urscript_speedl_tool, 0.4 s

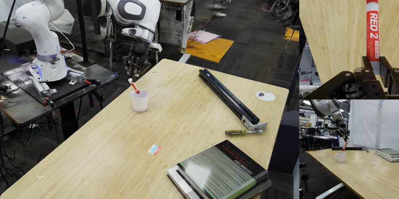R -76 592 1038, -25 85 -47, 88 0 -47, 16. Camera 792, 0 56 83, 100 0 0

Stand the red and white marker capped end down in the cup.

speedl(in_tool([0.113, -0.001, 0.062, 0.00, 0.00, 0.00]), a=5)
rq_move(255)
